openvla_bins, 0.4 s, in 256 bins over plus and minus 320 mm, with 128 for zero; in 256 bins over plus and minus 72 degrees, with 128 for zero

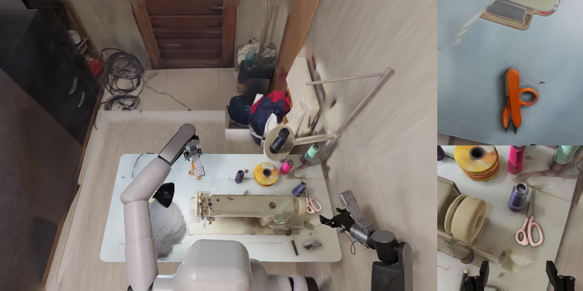R 445 273 973, -18 -8 98, 93 -33 15, 70. L -127 61 1253, -4 38 92, -95 26 -15, 46. Camera 1215, 1 -48 -88

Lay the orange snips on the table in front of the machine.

128 128 128 128 128 128 255 129 138 139 128 127 128 233
